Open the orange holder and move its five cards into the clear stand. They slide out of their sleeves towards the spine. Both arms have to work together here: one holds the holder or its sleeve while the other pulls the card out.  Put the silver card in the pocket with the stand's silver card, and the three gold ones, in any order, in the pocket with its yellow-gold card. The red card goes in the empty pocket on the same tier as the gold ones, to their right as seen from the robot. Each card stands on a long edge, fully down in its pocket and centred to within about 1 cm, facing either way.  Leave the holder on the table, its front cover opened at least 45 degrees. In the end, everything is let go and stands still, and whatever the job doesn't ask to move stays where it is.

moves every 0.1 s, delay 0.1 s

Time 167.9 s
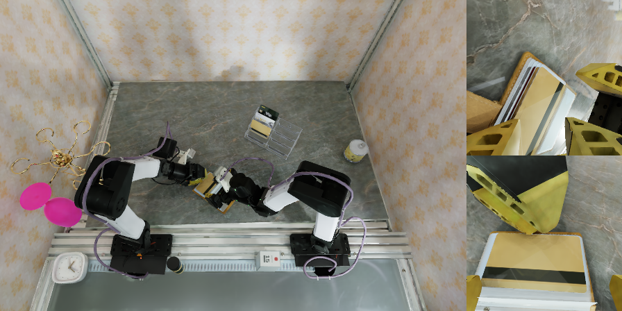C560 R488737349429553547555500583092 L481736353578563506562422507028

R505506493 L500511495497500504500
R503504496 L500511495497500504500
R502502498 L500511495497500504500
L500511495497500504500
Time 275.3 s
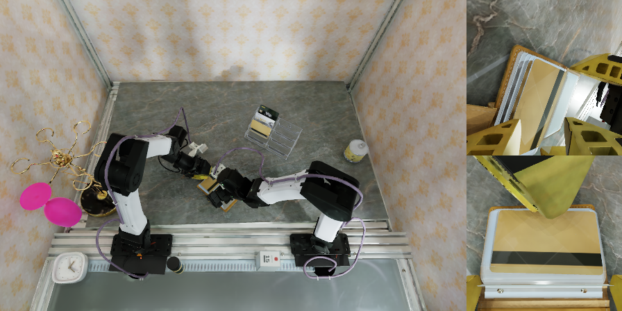C560 R492740348451576544566500575092 L485736355576562481561421489027

R497497502 L495511497499500505500
L495511497499500505500
L495511497499500505500
L495511497499500505500
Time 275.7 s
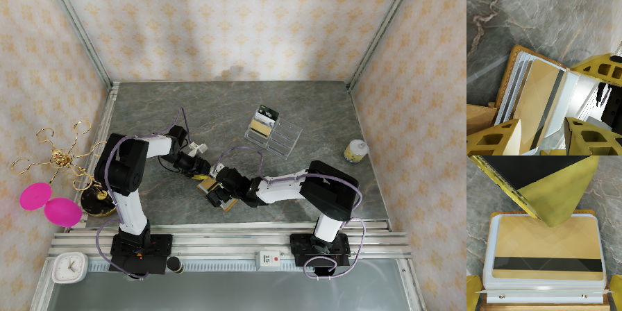C560 R492739349451575544567500575092 L485736355576562481561421489027

L495511498499500505500
L495511497499500505500
L495511497499500505500
R500501499 L495511497499500505500
R501502499 L495511498499500505500
R501502499 L495511497499500505500
R501502499 L495511497499500505500
R501502499 L495511497499500505500
R501501500500501500500 L495511497499500505500
R500500501 L495511497499500505500
R500499502501502501500 L495511497499500505500
R500499502 L495511497499500505500
R500499502 L495511497499500505500
R500499502 L495511497499500505500
R500499502 L495511497499500505500
R500499502 L495511497499500505500
R500499503 L495511497499500505500
R500499503 L495511497499500505500
R500499503 L495511497499500505500
R500499503 L495511497499500505500
R500499502 L495511497499500505500
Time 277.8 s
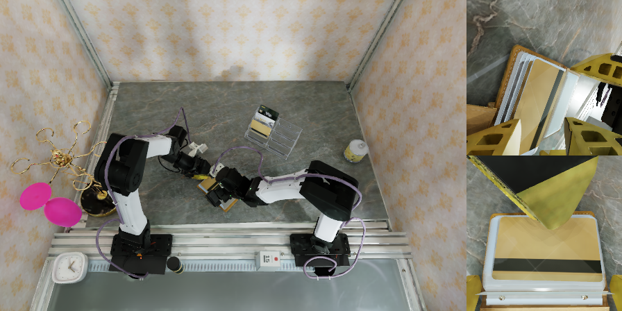C560 R491739349451575544567500575092 L485736355576562481561421489027

L495511497499500505500
L495511497499500505500
L495511497499500505500
L495511497499500505500
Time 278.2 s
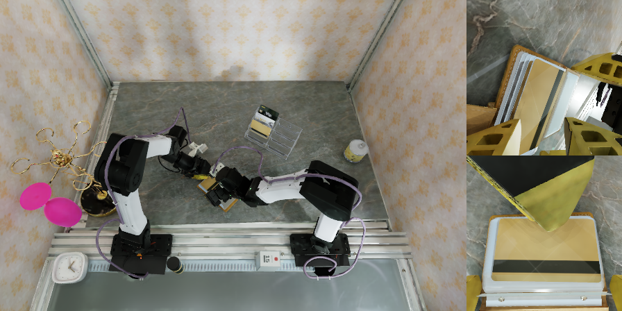C560 R491739349451575545567500574092 L485736355576562481561421489027

L495511497499500505500
L495511497499500505500
R502502499 L495511497499500505500
R503502498 L495511497499500505500
R503503498 L495511497499500505500
R504504497 L495511497499500505500
R504504498 L495511497499500505500
R504504498 L495511497499500505500
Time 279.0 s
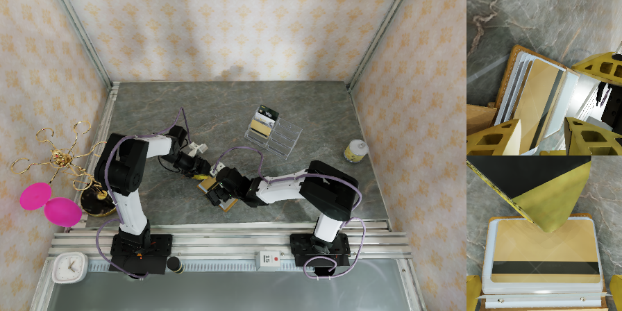C560 R491739350450574545568500574092 L485736355576562481561421489027

R504505498 L495511498499500505500
R503505498 L495511497499500505500
R503505498 L495511497499500505500
R503505498 L495511498499500505500
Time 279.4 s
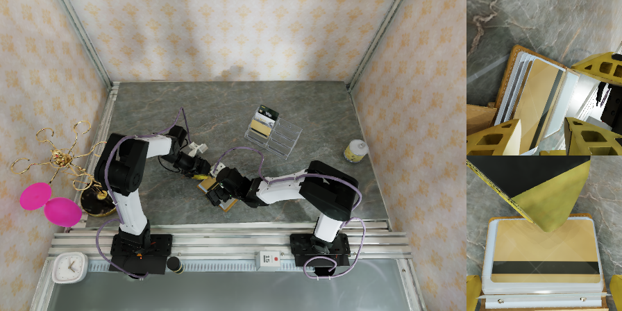C560 R491739350450574546568500573092 L485736355576562481561421489027

R503505498 L495511497499500505500
R503505498 L495511497499500505500
R503505498 L495511498499500505500
R503505498 L495511497499500505500
R503505498 L495511497499500505500
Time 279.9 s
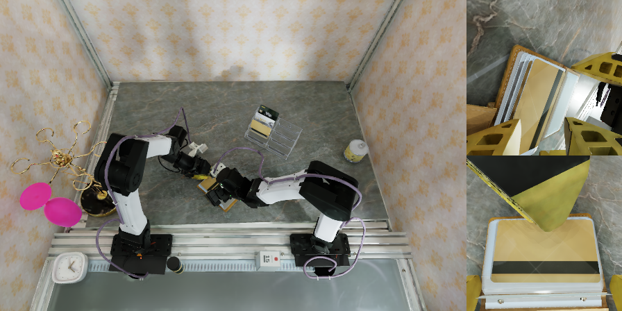C560 R491739350450573546568500573092 L485736355576562481561421489027

R503505499 L495511497499500505500
R503505498 L495511497499500505500
R503504498 L495511497499500505500
R503504499 L495511497499500505500
R503504498 L495511497499500505500
R503504498 L495511497499500505500
R503503498498499498500 L495511497499500505500
R503501497498498498500 L495511497499500505500
R502501497498498498500 L495511497499500505500
R501500496498497497500 L495511497499500505500
R501499496498497497500 L495511497499500505500
R500499496498497497500 L495511497499500505500
R500499496498496497500 L495511498499500505500
R499499497498496497500 L495511497499500505500
R499499497498496497500 L495511497499500505500
R499499496497496497500 L495511497499500505500
R499499496497496497500 L495511497499500505500
R498499495498496497500 L495511497499500505500
R498499495498496498500 L495511497499500505500
